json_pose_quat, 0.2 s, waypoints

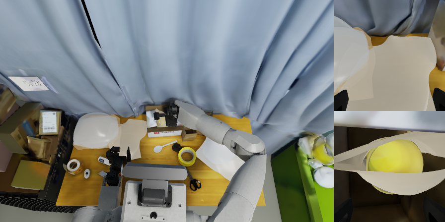R 650 -14 141, 17 22 -96, 96 19 21, 75. L 438 252 142, 93 1 -37, 2 -100 1, 89. Camera -12 -34 1398, 50 2 -87, 6 -100 1
{"right": {"position": [0.650, -0.014, 0.141], "rotation": [0.004, -0.621, -0.771, -0.142], "gripper": 0.075}, "left": {"position": [0.438, 0.252, 0.142], "rotation": [0.001, -0.828, -0.010, -0.560], "gripper": 0.089}}

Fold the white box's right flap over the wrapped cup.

{"right": {"position": [0.654, -0.030, 0.180], "rotation": [-0.018, -0.619, -0.767, -0.169], "gripper": 0.076}}
